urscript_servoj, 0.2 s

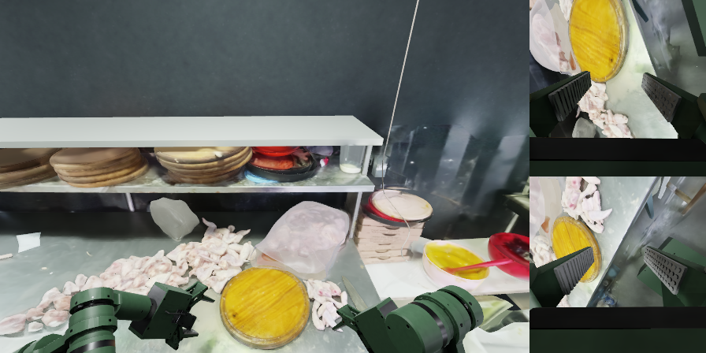R joints 115 -120 65 108 -16 -117 -97, 457 -194 137, 37 21 -91, -79 -45 -42, 74. L joints -114 -76 155 -124 -6 94 49, 528 166 147, 49 -29 -82, -71 42 -57, 75. Torso joints 322. Base. Head 0 26. Camera 100 1 770, 89 0 -45, 0 -100 -1
servoj([2.0056, -2.0885, 1.1265, 1.8817, -0.2866, -2.0423, -1.6976]) # right
rq_move(33) # right
servoj([-1.9920, -1.3327, 2.7005, -2.1669, -0.1133, 1.6334, 0.8615]) # left
rq_move(30) # left
set_torso([0.322])
set_base([0.000, 0.000, 0.0000])
set_head([0.0000, 0.4595])

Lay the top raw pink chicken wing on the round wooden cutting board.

rq_move(34) # right
set_base([0.010, 0.000, 0.0008])
